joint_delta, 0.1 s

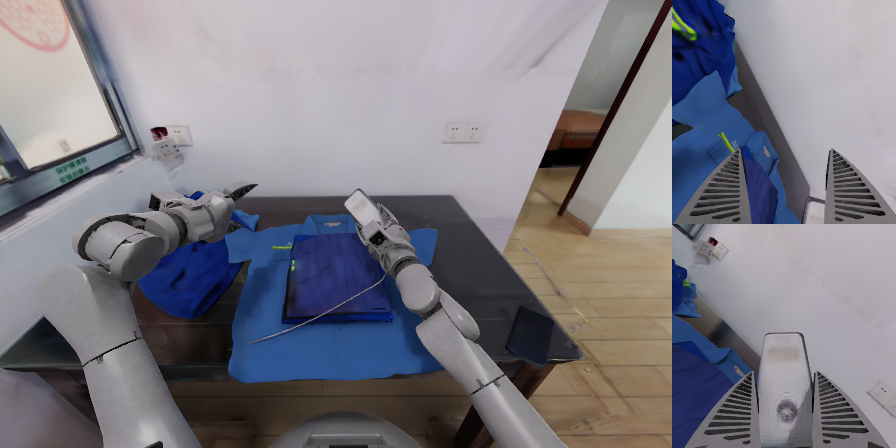R joints -70 -11 -21 -106 -33 -19 2, 562 -72 207, 98 21 -5, 19 -72 67, 74. L joints 63 -10 -31 -128 -100 57 62, 494 259 286, 93 -20 -32, 22 -40 89, 107. Base. Camera -113 26 617, 84 0 -54, 0 -100 0

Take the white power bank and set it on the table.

R482480569519577563509459 L520542526500487452489501 B500500500
